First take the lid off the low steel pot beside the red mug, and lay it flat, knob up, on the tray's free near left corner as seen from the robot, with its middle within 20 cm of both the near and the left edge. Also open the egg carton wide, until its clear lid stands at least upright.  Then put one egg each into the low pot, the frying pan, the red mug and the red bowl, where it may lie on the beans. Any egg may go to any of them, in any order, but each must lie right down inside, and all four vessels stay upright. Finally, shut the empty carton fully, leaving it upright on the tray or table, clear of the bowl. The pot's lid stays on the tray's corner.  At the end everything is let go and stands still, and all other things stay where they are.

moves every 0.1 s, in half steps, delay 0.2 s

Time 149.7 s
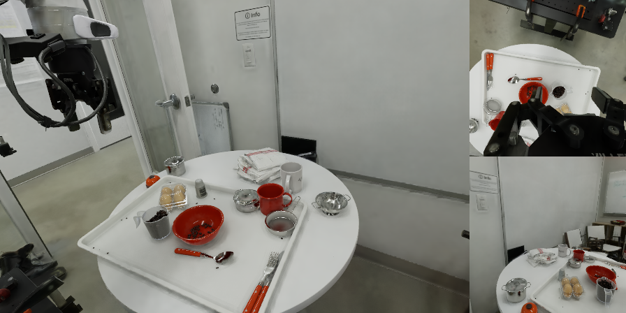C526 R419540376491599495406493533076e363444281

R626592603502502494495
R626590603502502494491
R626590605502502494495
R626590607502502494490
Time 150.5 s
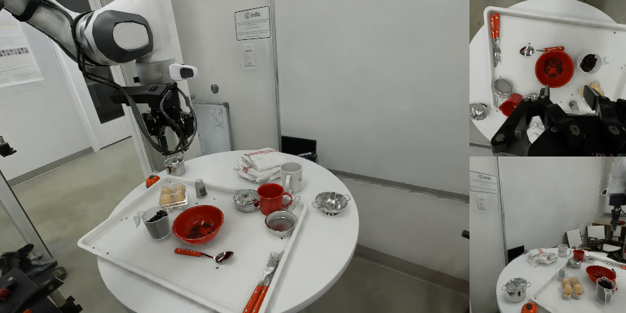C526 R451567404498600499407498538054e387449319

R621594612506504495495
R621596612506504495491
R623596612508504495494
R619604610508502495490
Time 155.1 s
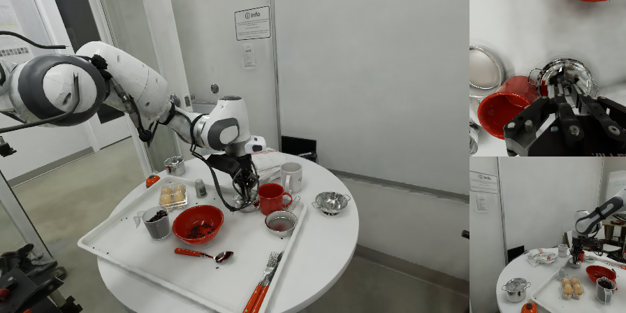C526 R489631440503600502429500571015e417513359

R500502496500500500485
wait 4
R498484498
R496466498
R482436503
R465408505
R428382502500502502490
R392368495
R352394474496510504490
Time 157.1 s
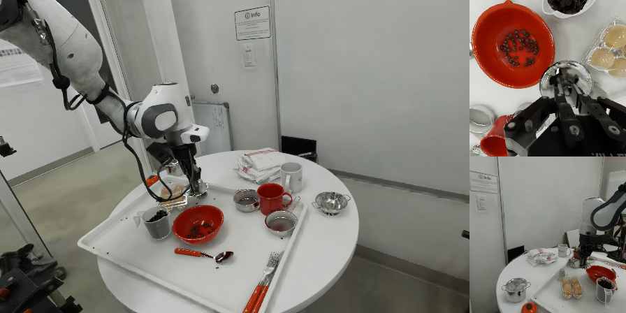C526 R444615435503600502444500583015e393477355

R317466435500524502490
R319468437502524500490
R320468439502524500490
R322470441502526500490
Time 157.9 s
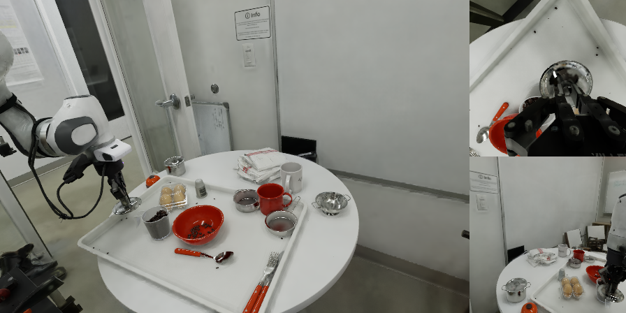C526 R390613420504600501467500595015e369462347

R451592484500508500490
R478604498
R490608505
R491590515
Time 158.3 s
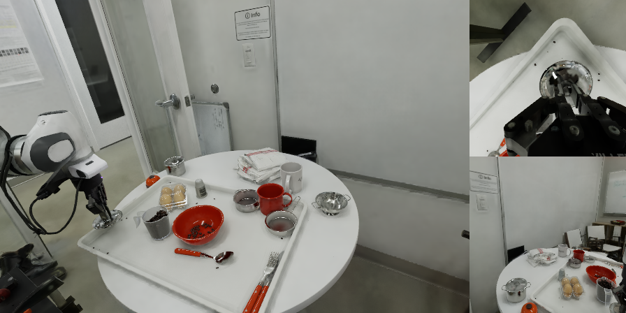C526 R378622414504600501474500597015e363465349

R488572521
R486556525502498506490
R484546525502496506490
R484530523502496506490
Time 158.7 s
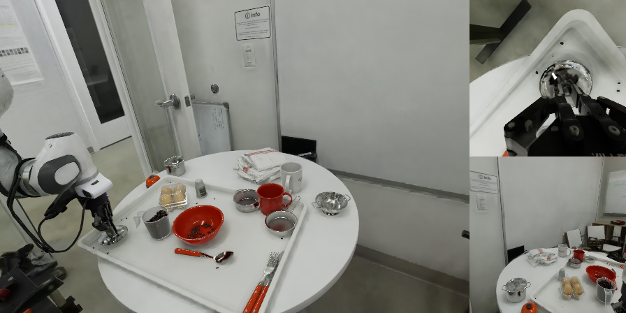C526 R378636412506600500476501597015e362474358

R484516521502496506490
R484506519502496506490
R483500517500494506490
R483500517500494506490
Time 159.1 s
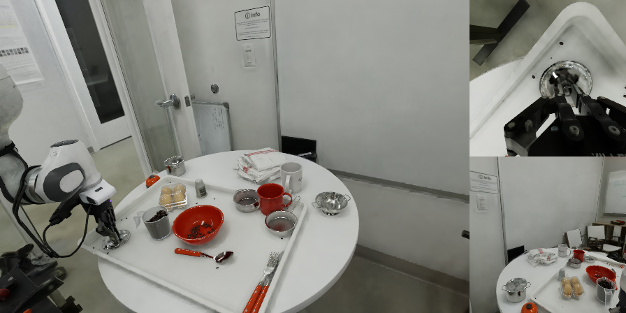C526 R378640413506600501476501597015e363478361

R483500515500494506490
R487500511
R492500505
R496500502
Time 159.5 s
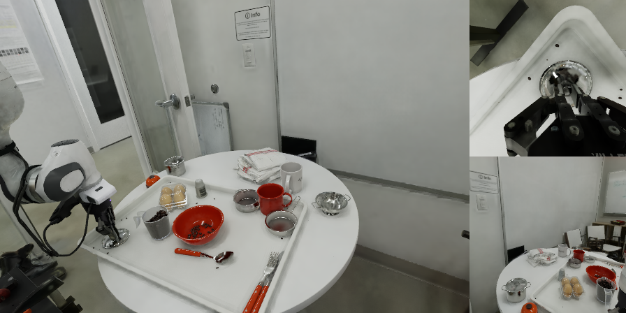C526 R377640414504600502475499597015e364478361

hold
R496500496
R498500496
R498500496
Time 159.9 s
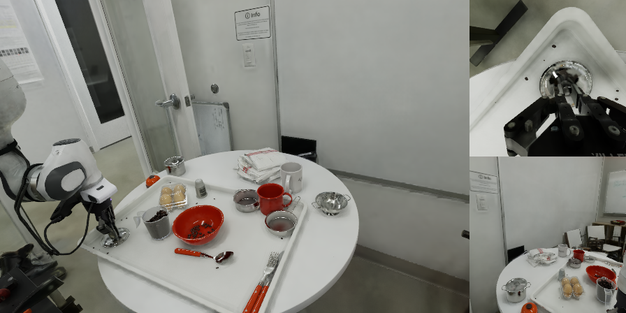C526 R377640415503600501474499597015e365479361

R498500496
R498500496
R498500496
R498500496
hold
R500500496500500498525
R500500496500500498525
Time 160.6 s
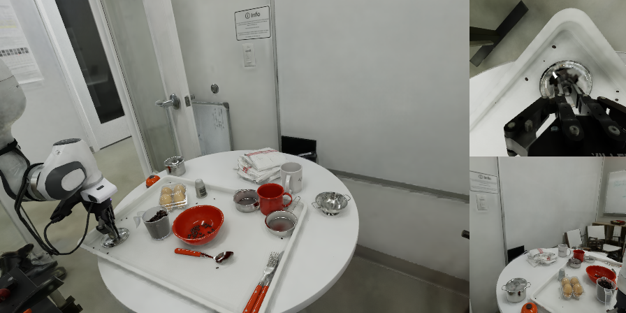C526 R376640415503600501474500597015e365479361

R500500498500500498525
R500498500500500498516
R500496502502500498508
R502496502
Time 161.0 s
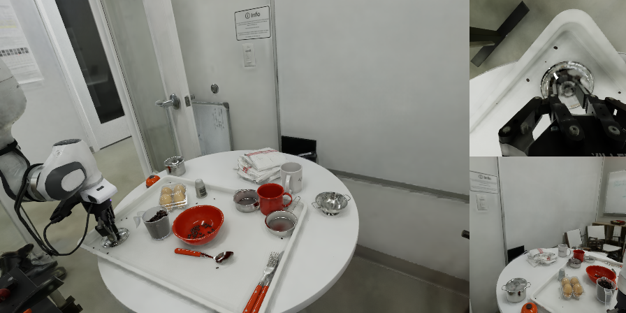C526 R376641415503600500474500597036e365479361

R502496502
R504496502
R506496502
R506496502
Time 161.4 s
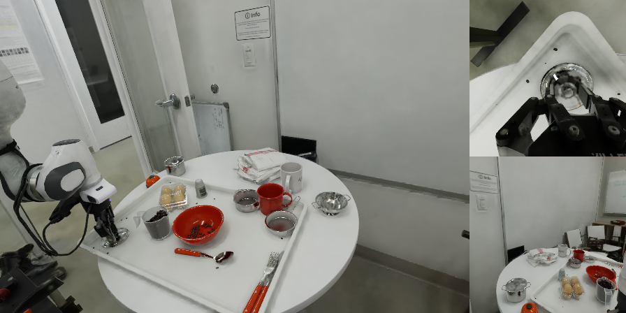C526 R376641415503600500473500596040e364479361

R504496502
hold
R500470500
R500444500
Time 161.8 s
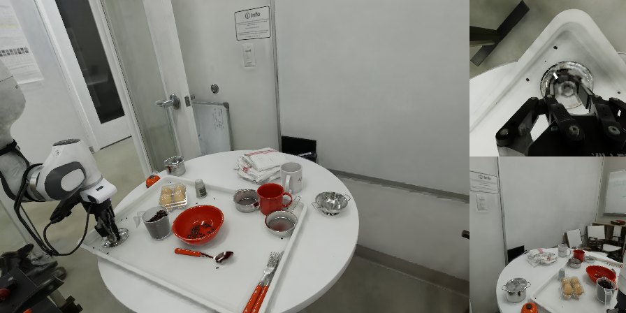C526 R376641415503600501473500596040e364478361

R508408505
R513382507
R531362513
R545350520496500504500
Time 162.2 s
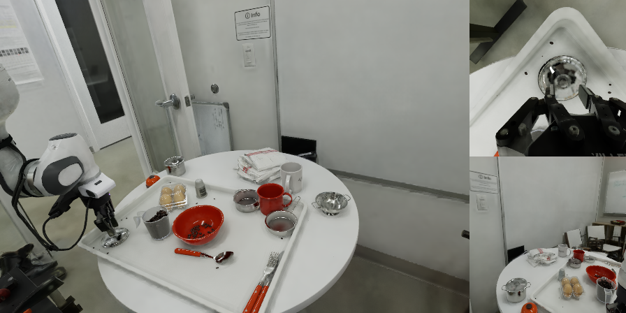C526 R378634417505600503474498596040e363474358

R570358532502500506500
R587372541509498507500
R606414555523496510516
R621450566535496515516
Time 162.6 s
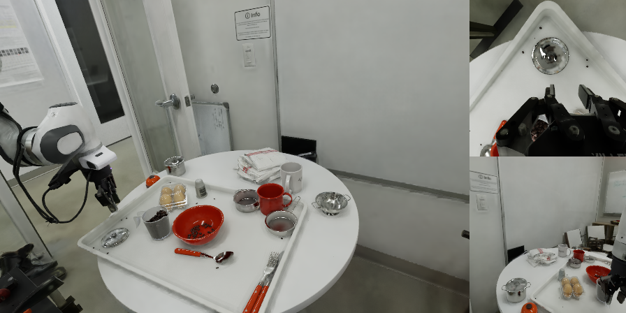C526 R385614423504600506476495597040e366463348

R624486576545496518525
R593502560535496513517
R587514565535496511509
R557516559527496508500
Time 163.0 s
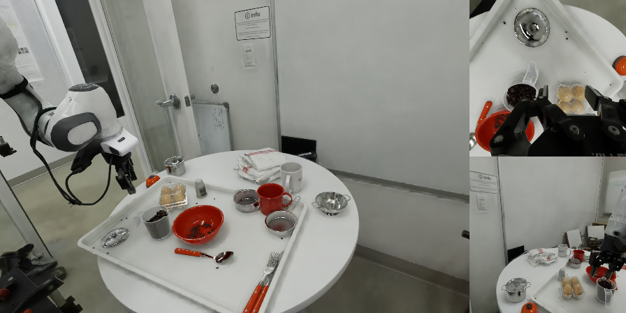C526 R401604431497597523478477595063e378460343

R560520571533496511512
R555516565529496508512
R574520576537498511509
R567514568533498509500
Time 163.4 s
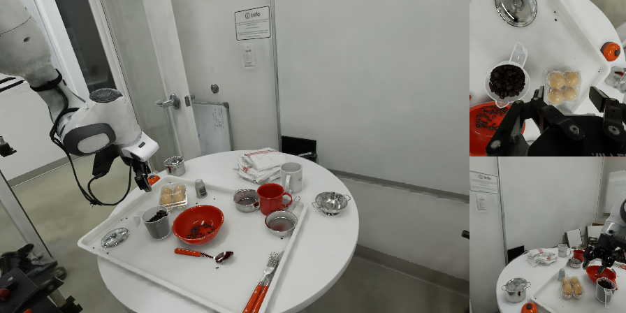C526 R411606437493593537479463590075e393464343

R567528568533500511505
R565542566531502511505
R549552558525502508500
R538556551520502506500
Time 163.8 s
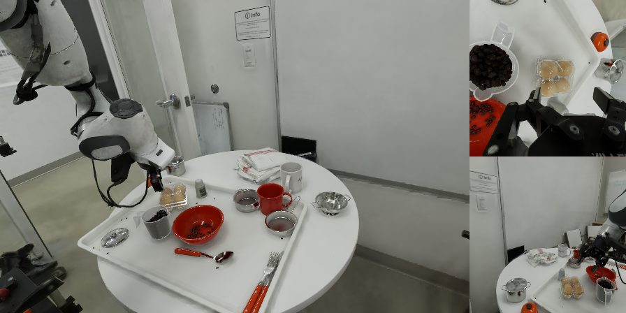C526 R419609442489587549479450584083e412473340

R526538544514500503500
R519516540512500501500
R517494536510500499500
R519484532510500499500
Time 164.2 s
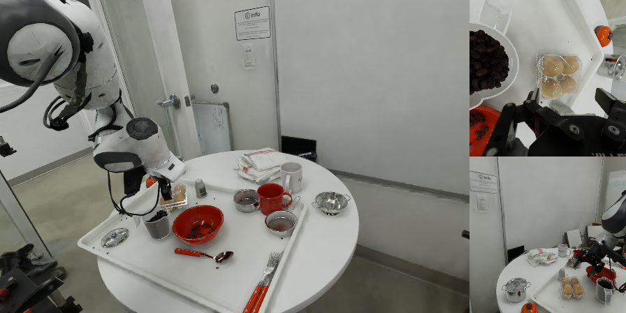C526 R422618445486583553482445581085e424485339

R522482526508500499500
R522486522508500499500
R519490518506500500500
R513498509
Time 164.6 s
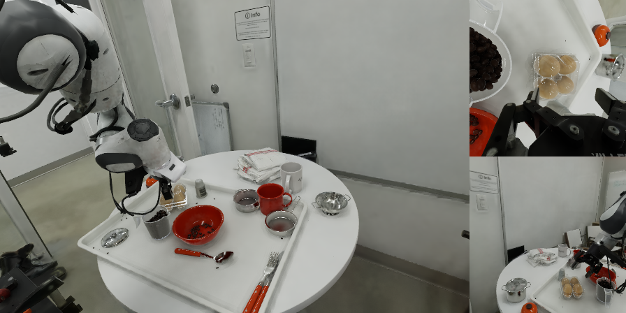C526 R422617447487582555482443580085e425487340

R506502504
hold
R494500502
R494498502
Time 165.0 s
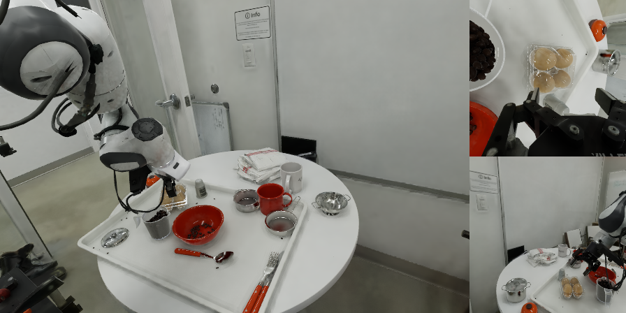C526 R425617449487581557482442579085e426488339

hold
hold
hold
hold
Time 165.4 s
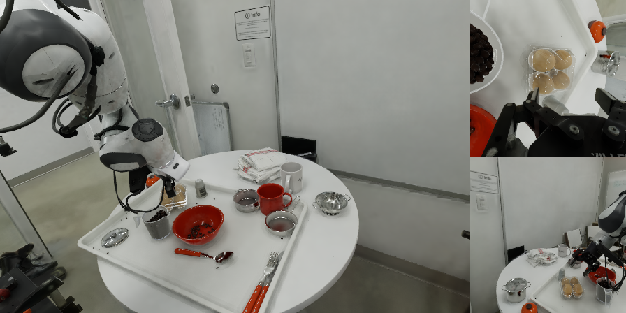C526 R424617449486581557482441579085e427489339

R495522494496494498500
R489544491492490497500
R485564489490486497500
R483576491490484497500
R488572501492488497500
R493566507496492498500
R499552516
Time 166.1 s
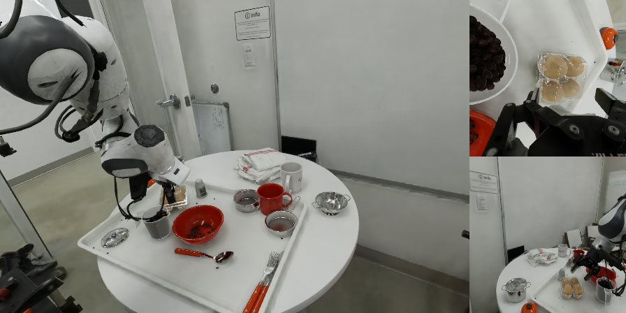C526 R422623447484583554477444580085e426491341

R500542520
R502530524
R502520528
R500514522
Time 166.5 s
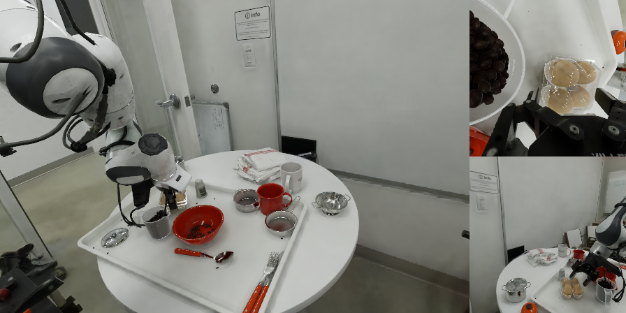C526 R421631449483584552475445580085e426497345

R499510514
R499492510
R501474508
R499456512
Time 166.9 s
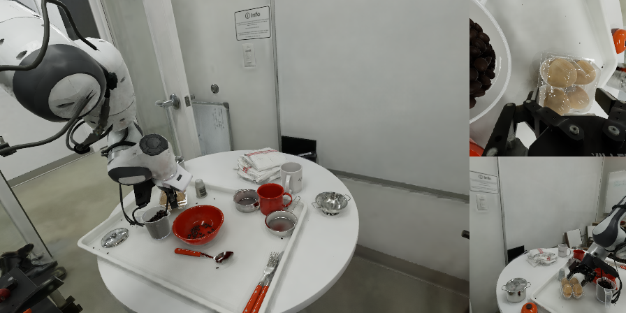C526 R421631452484583553473445579085e425498347

R499442514
R496430520494502502500
R494426524494502502500
R489432533490510501495
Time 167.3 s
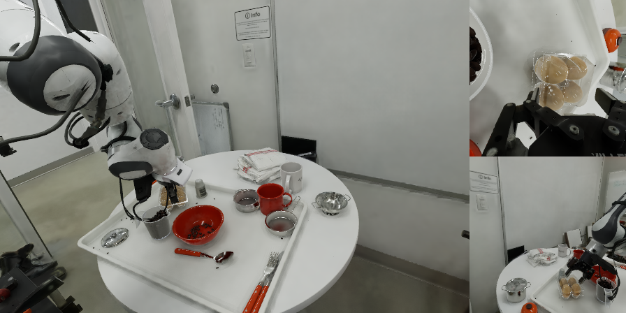C526 R421628454483583553473444578085e424496347

R484440543486516501495
R480454547482522499491
R478460550480526496495
R483470535486520499500
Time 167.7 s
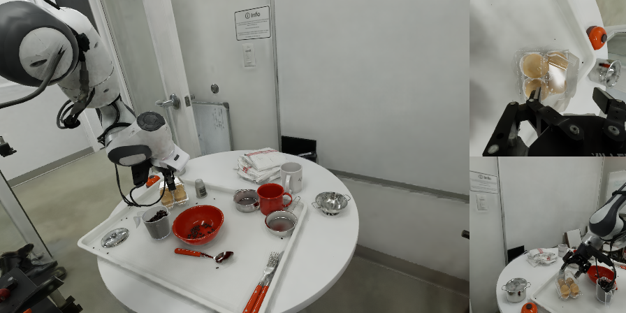C526 R420618460485585551475447581079e413488351

R490480519490514499500
R502490500494510502500
R513498489496508504500
R511500487496506504460
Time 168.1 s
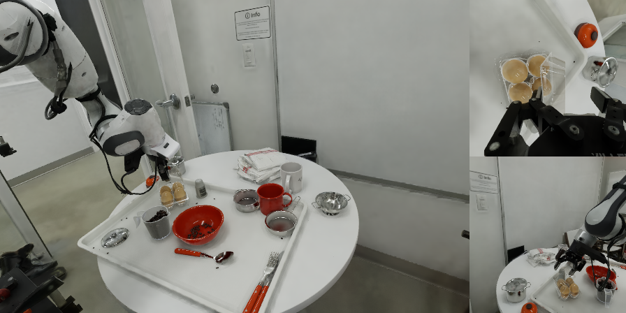C526 R416614467491588547479452585075e399484358

R505498490496504506460
R498496494498504504460
R496494498500502502460
R494496500500500502460
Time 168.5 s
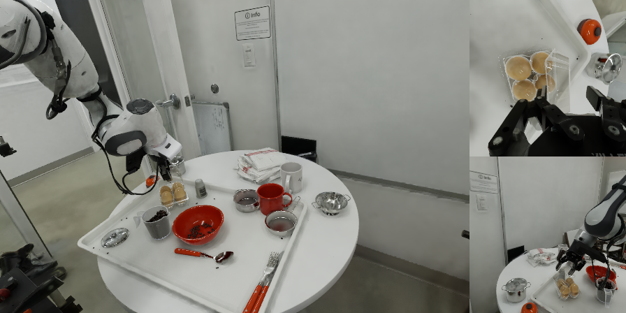C526 R418615466491588546481453586058e399484358

R492498499500500500460
R496500498500500500464
R498502496500500500470
R500504496498500500470
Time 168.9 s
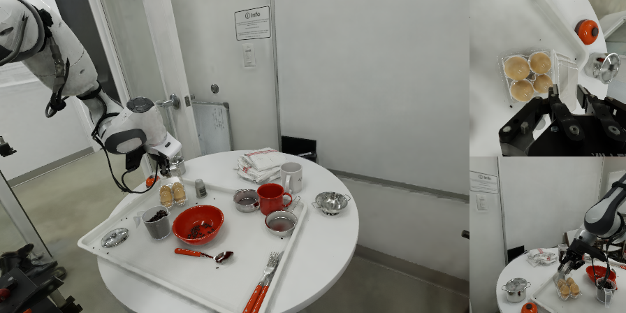C526 R418614466490588546483453587031e398483358

R500504496498500500470
R500504496
R500504496
R500504496
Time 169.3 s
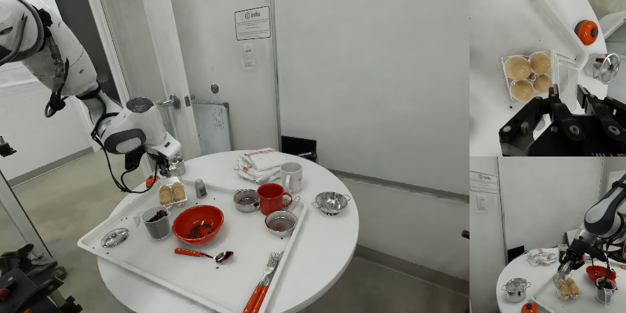C526 R417614466491588546483453587030e398483358

R500504496
R500502496
R500502496
hold
hold
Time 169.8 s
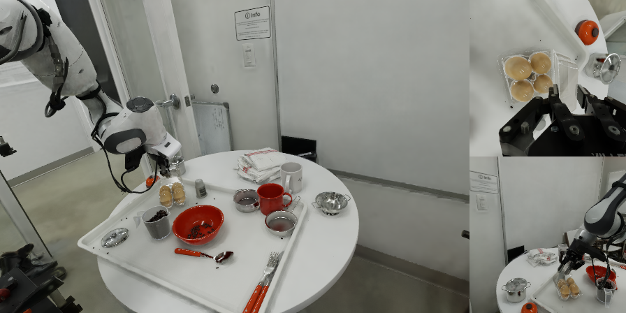C526 R418614466490588546483453587030e398483358

hold
R492494505492492497490
R485486511484484495490
R468482523479470490490
R453482536475458488490
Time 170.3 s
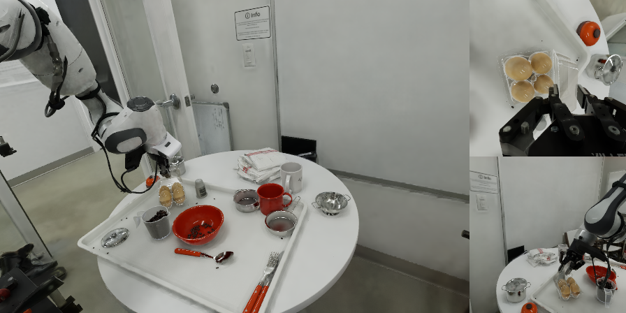C526 R417614465490590543481456588030e396483358

R444484546473450484490
R442490549473446484490
R444496552474444480490
R443504554474444476490
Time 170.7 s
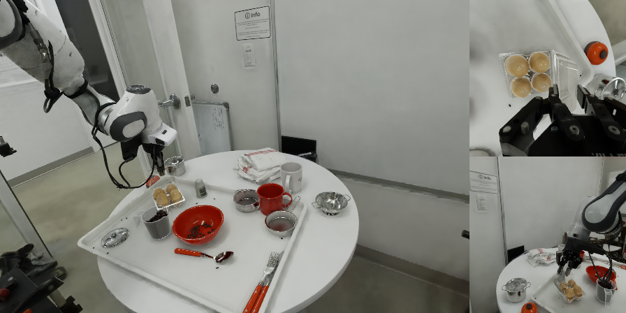C526 R410611466487596526460471587030e387482361

R444514552476444472490
R442518551476446470490
R438522551476446470490
R438520551477446468490
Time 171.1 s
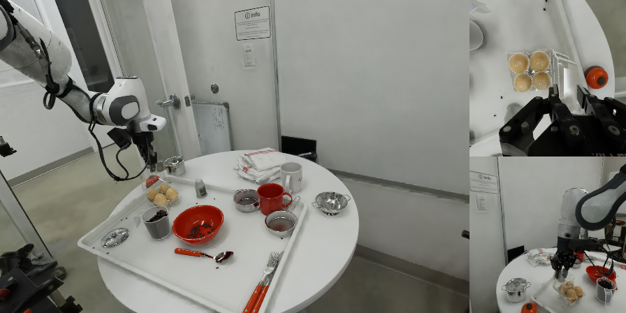C526 R400609468494600507435491575030e379485364

R446524550480452470490
R452526548482458470490
R462532545486466473490
R468534542488472475490
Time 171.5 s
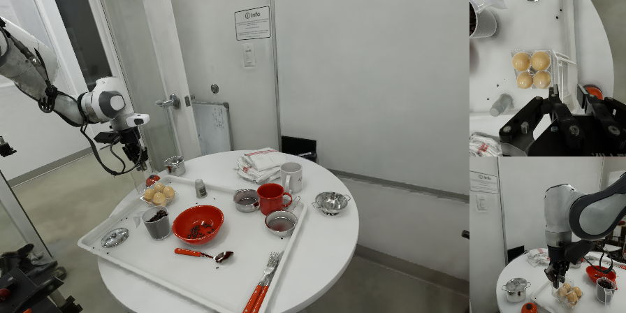C526 R391610470509599492418512556030e371492368

R479530538493480483490
R487524535499488492490
R495518532502492496490
R500514528504494500490
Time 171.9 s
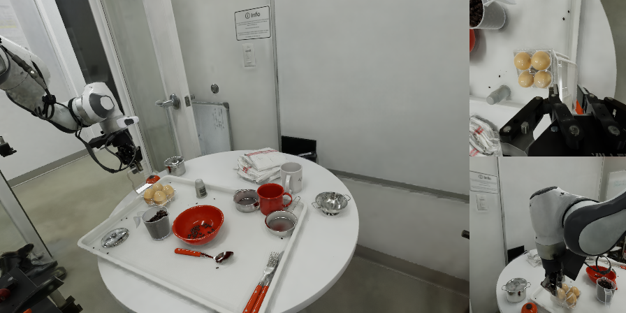C526 R386613472522597486415526545030e365499371

R498512526504494500532
R492512523504494502532
R492512521502494502532
R493510517502494502524
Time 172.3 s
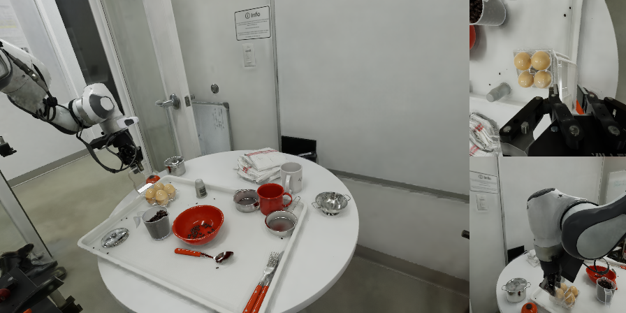C526 R387613473524596487415527544034e364501372

R493506513502496502516
R495502508502498504507
hold
hold
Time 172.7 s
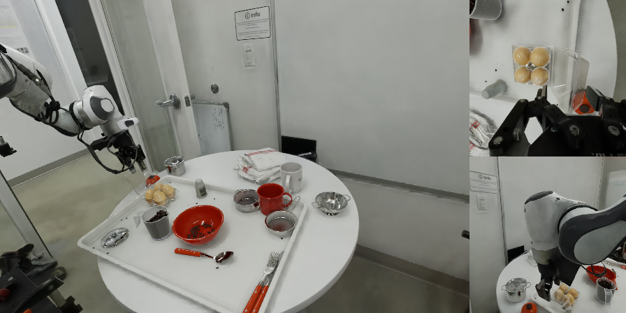C526 R386615475525596488414527543062e364504373

hold
R498498496
R496498496
R496498496
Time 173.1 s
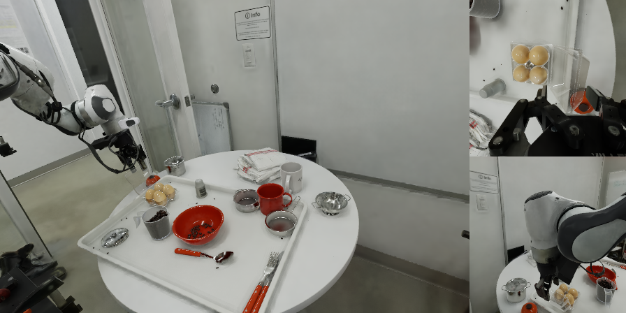C526 R386615476523597488414526543062e365504373

R498498496
R492474499
R486452503500498500500
R494444502500486504500
R506442497497472508500
R525462486497460512500
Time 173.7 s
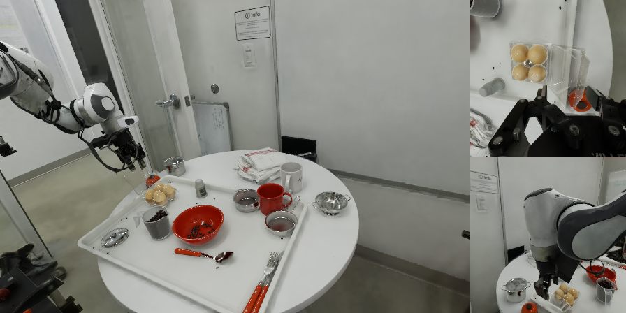C526 R385613477523597490413525542062e365503372

R542482479499452516500
R552498478501446518500
R554504476500444520500
R550504476502442520500
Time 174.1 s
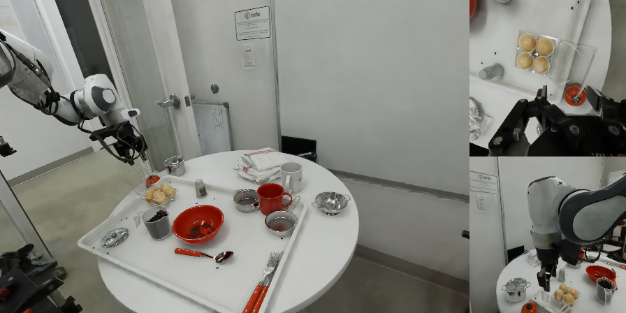C526 R389607478518598493405520524062e368498371

R548502480502442520500
R544510482504442520500
R544518482504442520500
R533542485503454516500
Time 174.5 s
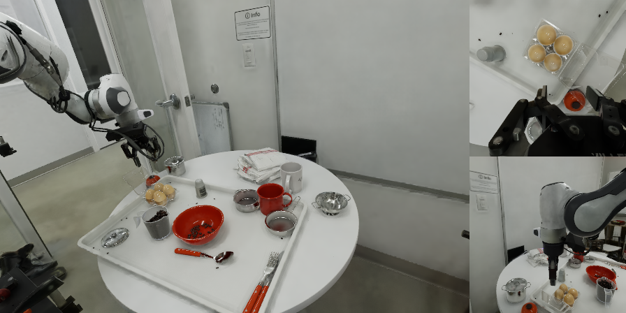C526 R397608476509600497401509494062e377494369

R525560488503466512500
R510570497503480508500
R500576502504490504500
R495558508504496502500
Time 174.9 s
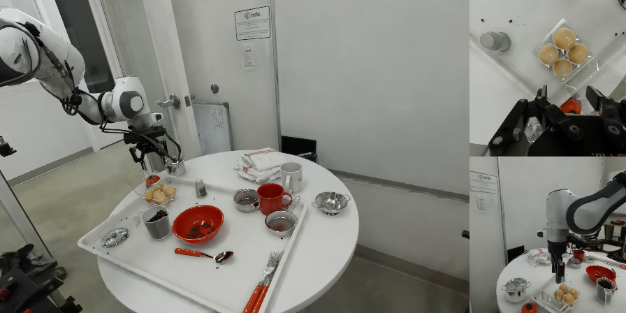C526 R404613473502600498404501471062e385495368

R497536510
R501516514
R505506514
R505506514
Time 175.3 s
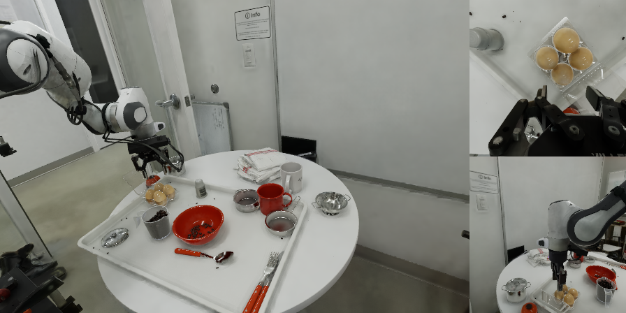C526 R403620472500600498405499468062e386498369

R505508512
R505510508
R503510506
R504506504
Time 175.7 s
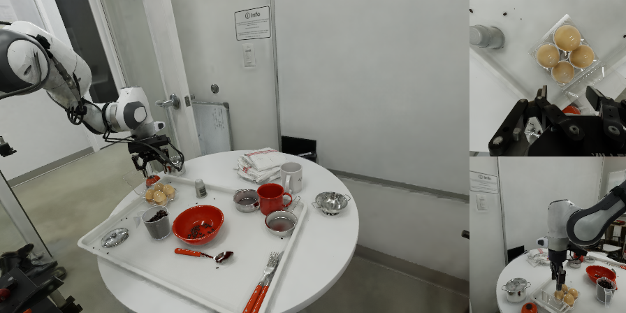C526 R403620473500600499405500468062e386499369

R504502502
hold
hold
hold
